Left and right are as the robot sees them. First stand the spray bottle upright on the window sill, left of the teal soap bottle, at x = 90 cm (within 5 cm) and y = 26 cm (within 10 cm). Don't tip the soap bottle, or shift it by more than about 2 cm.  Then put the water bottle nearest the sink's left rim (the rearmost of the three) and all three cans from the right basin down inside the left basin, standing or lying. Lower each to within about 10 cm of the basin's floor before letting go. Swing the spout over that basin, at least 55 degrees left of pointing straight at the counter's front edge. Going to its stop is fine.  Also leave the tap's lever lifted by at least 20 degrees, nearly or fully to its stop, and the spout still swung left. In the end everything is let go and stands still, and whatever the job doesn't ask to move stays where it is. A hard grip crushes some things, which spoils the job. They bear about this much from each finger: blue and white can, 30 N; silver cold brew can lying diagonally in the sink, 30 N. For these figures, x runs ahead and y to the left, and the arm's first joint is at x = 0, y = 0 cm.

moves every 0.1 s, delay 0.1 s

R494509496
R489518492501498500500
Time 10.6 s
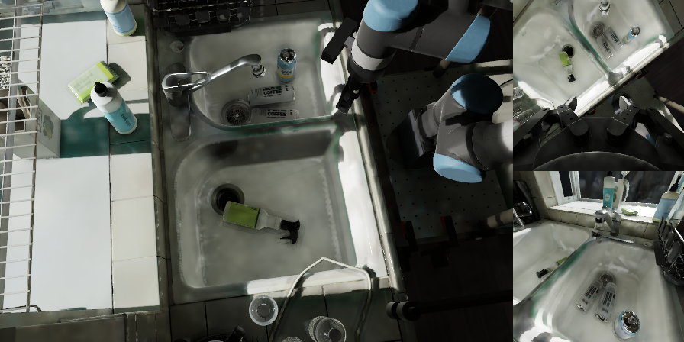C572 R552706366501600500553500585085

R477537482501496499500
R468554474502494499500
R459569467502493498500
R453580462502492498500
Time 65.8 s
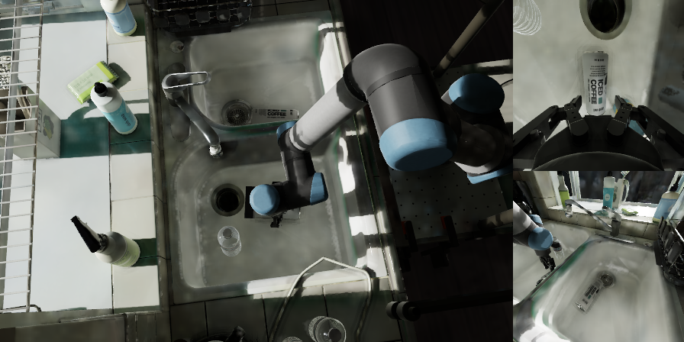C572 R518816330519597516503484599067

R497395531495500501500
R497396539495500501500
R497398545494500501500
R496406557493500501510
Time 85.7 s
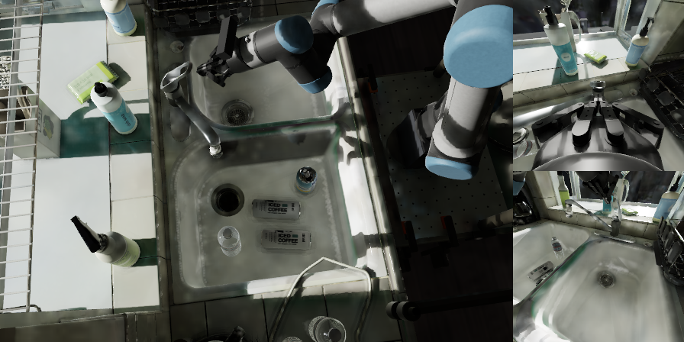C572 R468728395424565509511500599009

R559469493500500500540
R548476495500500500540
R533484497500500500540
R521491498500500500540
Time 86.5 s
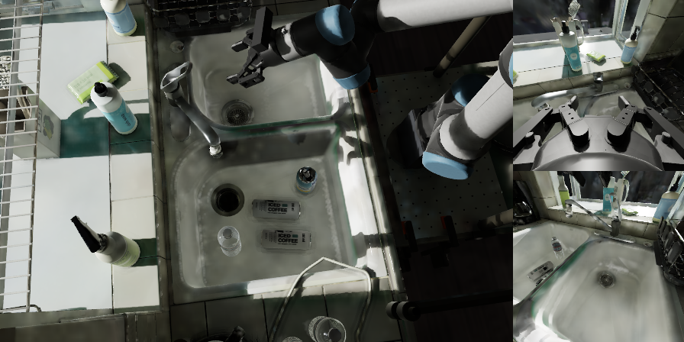C572 R483719393424564508511500599084

R504501500
R502500500
R501500500
hold
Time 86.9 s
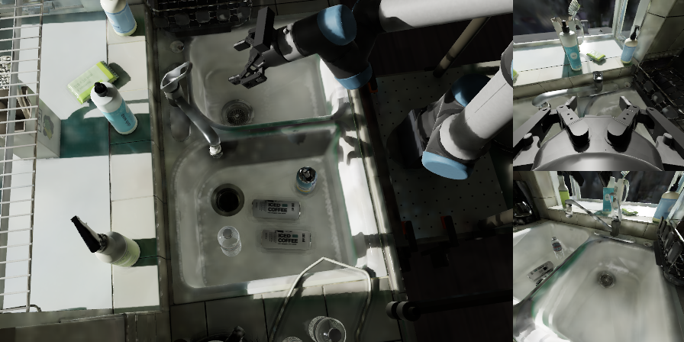C572 R484719393424565508511500599085

hold
hold
hold
hold
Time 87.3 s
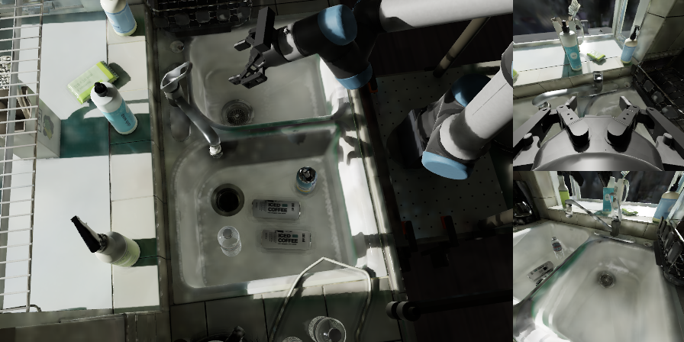C572 R484719393424565508511500599085

hold
hold
hold
hold
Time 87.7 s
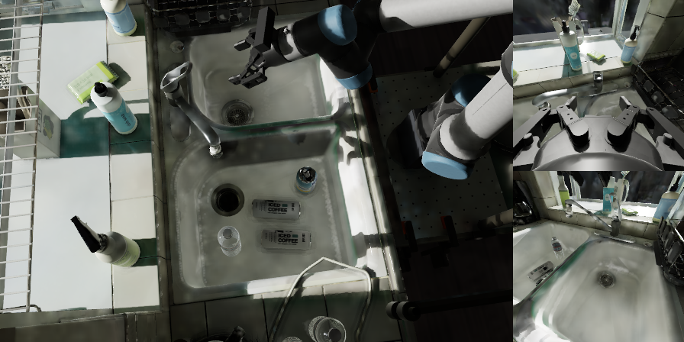C572 R484719393424564508511500599085

hold
hold
hold
hold
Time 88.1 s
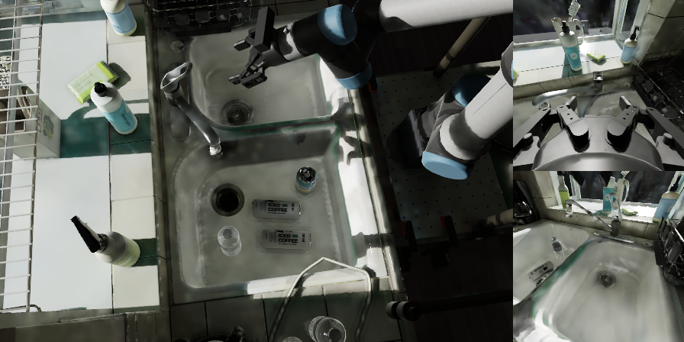C572 R484719393424564508511500599085

done
